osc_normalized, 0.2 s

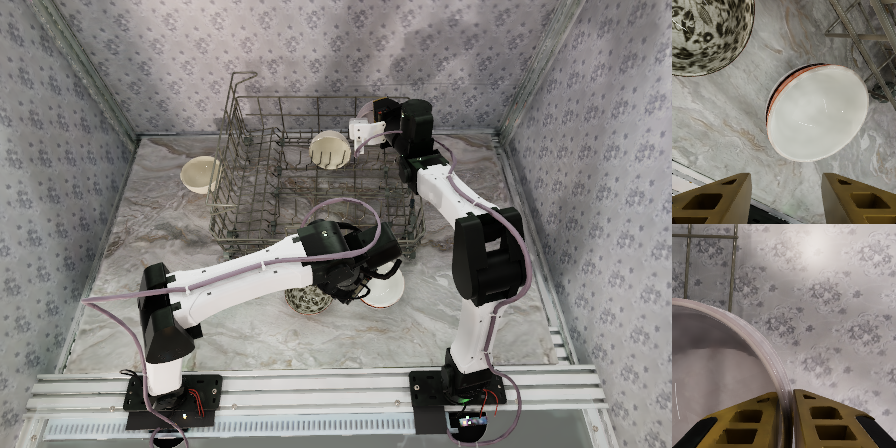R 578 -152 267, 92 35 -17, 15 9 98, 7. L 179 -86 178, 24 -18 -95, 69 -66 30, 34. Camera -119 -48 902, 51 0 -86, -2 -100 -1

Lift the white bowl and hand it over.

[-0.002, 0.001, -0.001, 0.000, 0.000, 0.000, 1.00, -0.001, -0.002, -0.001, 0.007, -0.004, -0.002, 0.26]
